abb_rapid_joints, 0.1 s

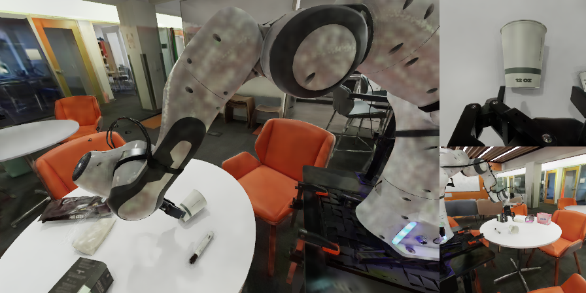R joints 21 60 -4 -77 -22 112 -41, 619 96 93, -22 -50 -84, -94 33 4, 87. Camera 294 451 587, 33 -81 -48, -93 -36 -4
MoveAbsJ [20.8,60.3,-4.3,-76.5,-21.9,112.1,-41.5], vmax, fine, tool0;
g_MoveTo 87.3;

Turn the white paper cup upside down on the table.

MoveAbsJ [23.7,69.0,-6.8,-63.9,-23.7,103.8,-38.8], vmax, fine, tool0;
g_MoveTo 87.8;
